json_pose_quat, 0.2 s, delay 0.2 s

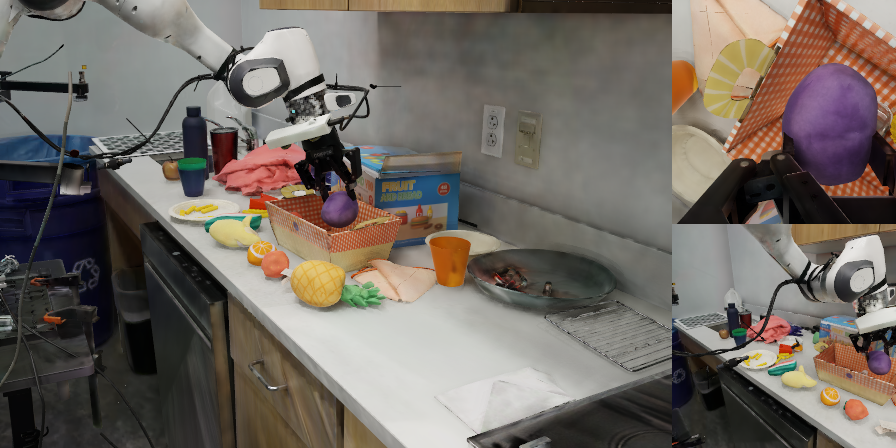R 698 -209 138, 25 -18 -95, -60 75 -30, 54. Camera 104 -1396 508, 42 85 -30, 90 -44 0
{"arm": {"position": [0.698, -0.209, 0.138], "rotation": [0.089, -0.333, 0.930, -0.128], "gripper": 0.054}}

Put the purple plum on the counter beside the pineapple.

{"arm": {"position": [0.642, -0.312, 0.177], "rotation": [0.107, -0.303, 0.941, -0.109], "gripper": 0.013}}
